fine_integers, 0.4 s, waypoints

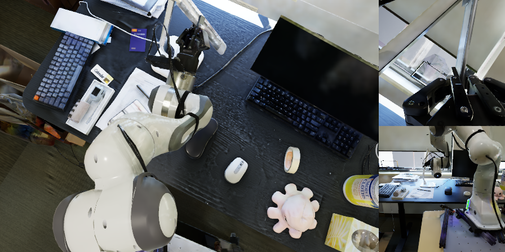R 789 246 280, 95 7 29, -12 -81 58, 11. Camera 324 84 1044, 19 8 -98, 38 -93 -1
78908,24596,28028,15298,5834,21215,1113

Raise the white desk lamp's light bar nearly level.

78444,22276,29740,13337,8937,19479,0
